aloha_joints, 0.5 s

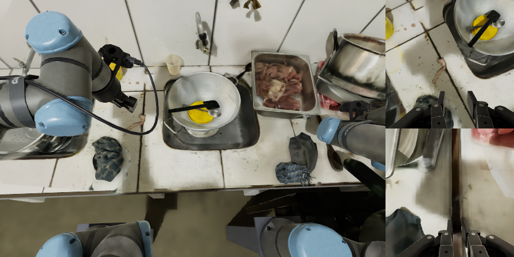R joints -112 -101 -134 -25 95 -23, 370 -580 165, 20 0 -98, 0 -100 0, 19. L joints -83 -72 -122 -67 85 32, 405 194 381, 18 -9 -98, -44 -90 0, 39. Camera 68 2 901, 44 -3 -90, -3 -100 1
[-1.447, -1.249, -2.128, -1.177, 1.480, 0.566, 0.45, -1.963, -1.762, -2.343, -0.445, 1.654, -0.396, 0.21]

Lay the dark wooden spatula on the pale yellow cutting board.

[-1.447, -1.249, -2.128, -1.177, 1.480, 0.566, 0.44, -1.982, -1.666, -2.353, -0.533, 1.656, -0.415, 0.00]
